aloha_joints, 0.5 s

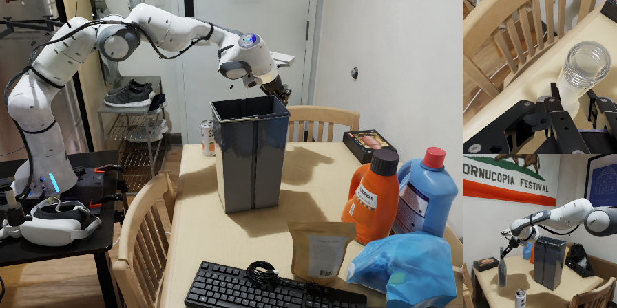R joints -1 45 3 -75 30 147 123, 861 70 240, 50 32 -80, 57 -82 2, 25. Camera 356 -1301 850, 19 84 -50, 98 -22 -1
[-0.009, 0.784, 0.058, -1.304, 0.532, 2.565, 2.149, 0.29]

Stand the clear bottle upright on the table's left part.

[-0.055, 0.733, 0.133, -1.444, 0.614, 2.698, 2.028, 0.00]
